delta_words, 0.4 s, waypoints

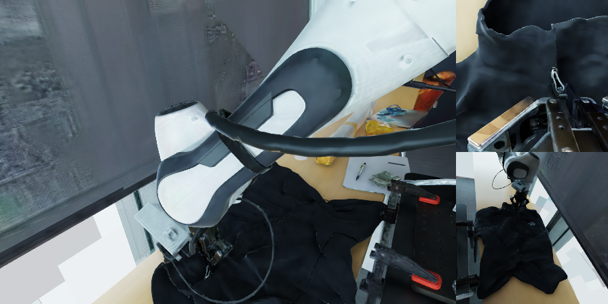R -76 439 398, 3 100 1, -69 1 73, 15. Camera 511, -4 41 91, 100 9 0

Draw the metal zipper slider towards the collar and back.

R right 58 down 14 away 51 tipnear 1 ccw 1 tipleft 1 close 15
